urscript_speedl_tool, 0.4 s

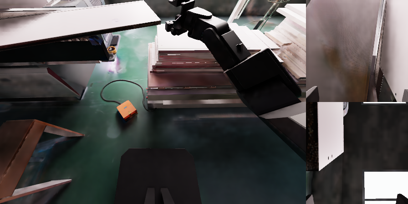R 74 172 556, -63 0 78, 0 -100 0, 69. L -632 125 277, -8 -1 100, 4 100 1, 68. Base. Camera 589, -1 86 51, 100 1 0

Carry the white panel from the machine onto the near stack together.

speedl(in_tool([-0.001, 0.001, 0.001, 0.00, 0.00, 0.00]), a=5) # right
rq_move(75) # right
speedl(in_tool([-0.018, 0.002, 0.000, 0.02, 0.01, 0.11]), a=5) # left
rq_move(76) # left
set_base([0.000, 0.000, 0.000])
